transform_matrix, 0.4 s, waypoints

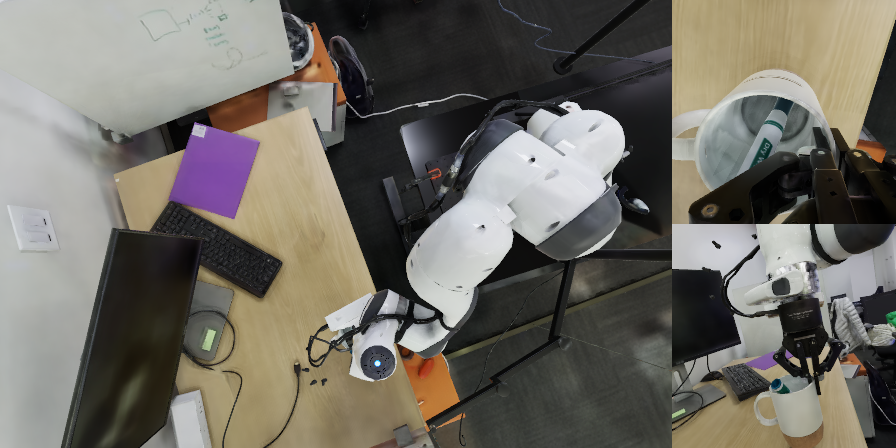R 502 264 130, -1 1 -100, -98 -17 1, 7. Camera 519 29 1126, -3 -8 -100, -95 31 0
matrix: 0.173 -0.985 -0.009 0.502 -0.985 -0.173 0.013 0.264 -0.014 0.007 -1.000 0.130; gripper: 0.007

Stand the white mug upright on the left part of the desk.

matrix: 0.335 -0.942 -0.004 0.503 -0.942 -0.335 0.001 0.292 -0.002 0.003 -1.000 0.100; gripper: 0.000
